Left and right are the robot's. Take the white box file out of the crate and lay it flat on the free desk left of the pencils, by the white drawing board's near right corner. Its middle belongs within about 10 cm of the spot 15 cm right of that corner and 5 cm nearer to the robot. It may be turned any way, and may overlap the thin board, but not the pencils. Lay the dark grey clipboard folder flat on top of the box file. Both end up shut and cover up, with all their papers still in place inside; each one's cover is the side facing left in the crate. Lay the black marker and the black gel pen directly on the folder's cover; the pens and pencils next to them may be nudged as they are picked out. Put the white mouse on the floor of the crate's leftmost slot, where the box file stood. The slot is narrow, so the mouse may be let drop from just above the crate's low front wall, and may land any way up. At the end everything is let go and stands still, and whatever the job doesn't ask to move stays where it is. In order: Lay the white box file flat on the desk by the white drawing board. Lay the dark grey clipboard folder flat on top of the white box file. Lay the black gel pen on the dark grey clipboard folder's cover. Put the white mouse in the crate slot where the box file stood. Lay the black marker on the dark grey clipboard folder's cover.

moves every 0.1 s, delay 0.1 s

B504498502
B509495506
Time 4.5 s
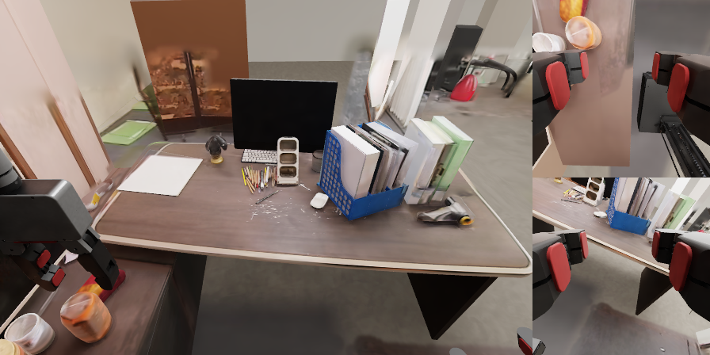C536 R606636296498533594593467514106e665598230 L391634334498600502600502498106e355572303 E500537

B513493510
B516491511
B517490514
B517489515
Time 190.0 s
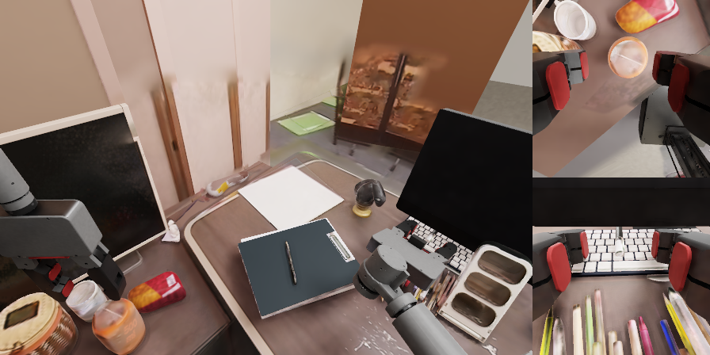C537 R639673390574534557561500421106e588629266 L391648331498600502600502498106e357585297 E500537

R504501503
R504501503
R504501503
R503500503
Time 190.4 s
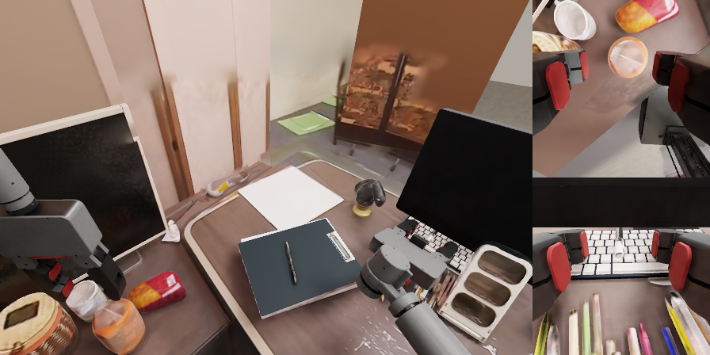C537 R641673391574534558561500421106e590629266 L391648331498600502600502498106e357585297 E500537

R502500502
R502501502
R502500502
R502500502
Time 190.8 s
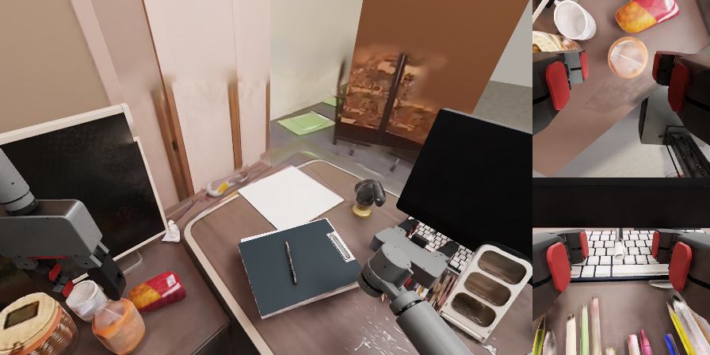C537 R642674392574534558561500421106e590629266 L391648331498600502600502498106e357585297 E500537

R502500502
R502500501
R502500502
R501500502
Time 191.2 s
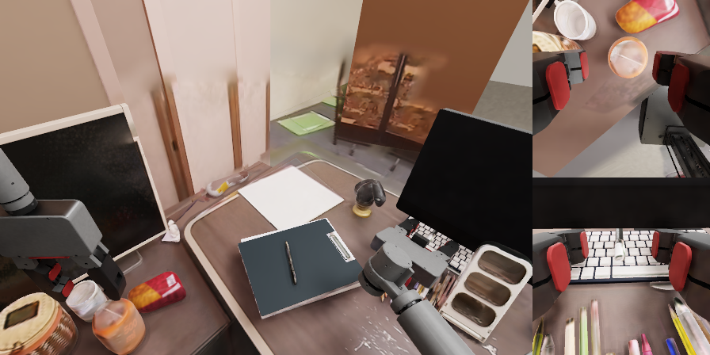C537 R643674393574534558561501421106e590629267 L391648331498600502600502498106e357585297 E500537

R501500502
R502501501
R503501501
R502500501
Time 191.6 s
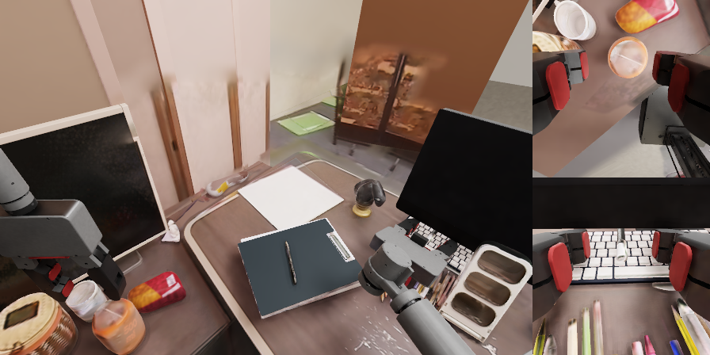C537 R642674394574534558562501421106e590629267 L391648331498600502600502497106e357585297 E500537

R502501500
R503502500
R500500500500500500500 B500500500
R500500500
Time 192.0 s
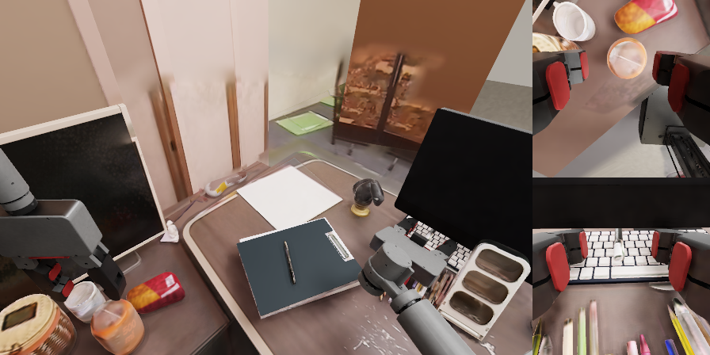C537 R642674393574534558562501421106e591629267 L391648331498600502600502498106e357585297 E500537

hold
hold
hold
R500500501500500500477
R499500501500500500477
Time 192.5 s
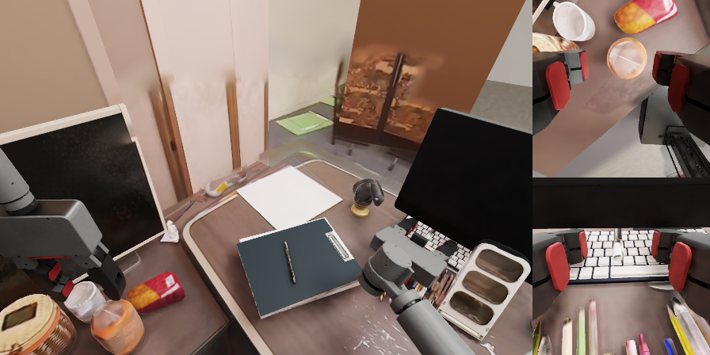C537 R642674394573535559562501422087e590629267 L391648331498600502600502498106e357585297 E500537

R501500500500500500491
R500500502500500500476
R500500502500500500491
R500500502500500500487
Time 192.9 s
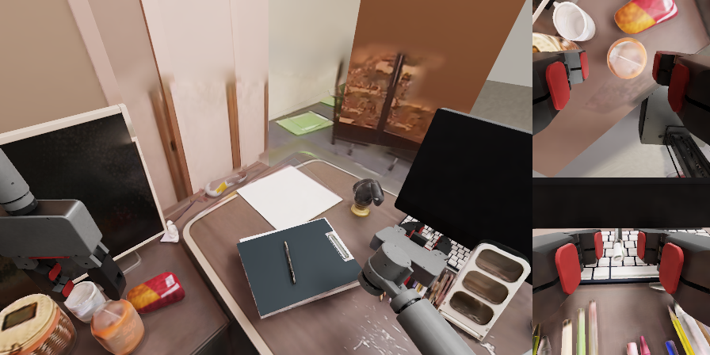C537 R642674394574534558562501421058e590629267 L391648331498600502600502498106e357585297 E500537

R501501502500500500484
R501501502500500500495
R501500502500500500521
R501500502500499500489
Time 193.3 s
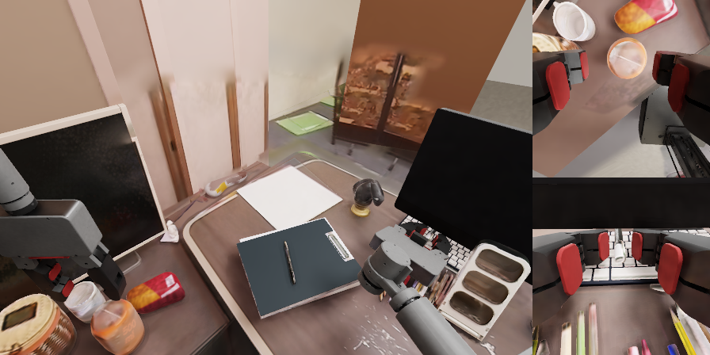C537 R643674394574534558562501421038e590629268 L391648331498600502600502498106e357585297 E500537

R501501501500499500492
R500502501499500500516
R500501501500500500489
R501501501500500500486
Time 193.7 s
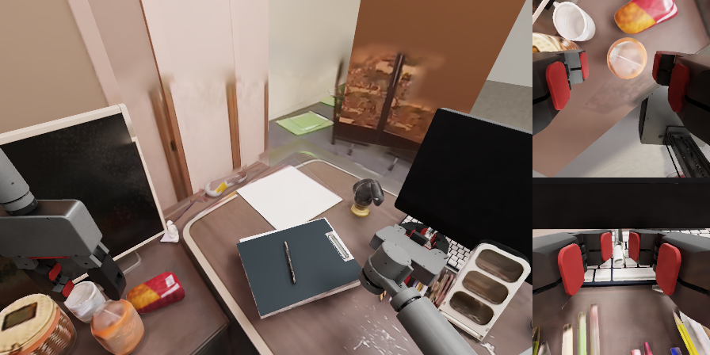C537 R643674395573534559562501422022e591629268 L391648331498600502600502498106e357585297 E500537

R501500501500500500496
R500500501500500500485
hold
hold
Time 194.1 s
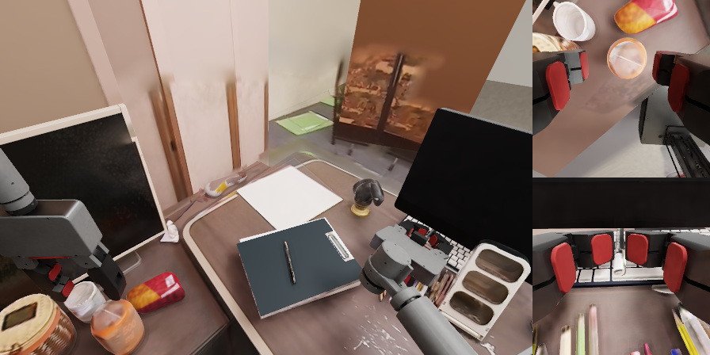C537 R643675395574534558562501421003e591628268 L391648331498600502600502498106e357585297 E500537

R500499500
hold
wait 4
R494497495499500500498
R488494491
